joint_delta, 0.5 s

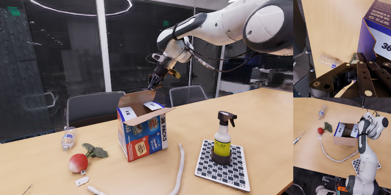R joints -4 41 7 -66 28 119 -115, 806 106 300, 22 47 -86, -94 -14 -32, 0. Camera 70 440 512, 88 -38 -30, -40 -92 -2

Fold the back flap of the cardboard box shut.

R582359459233428682565500
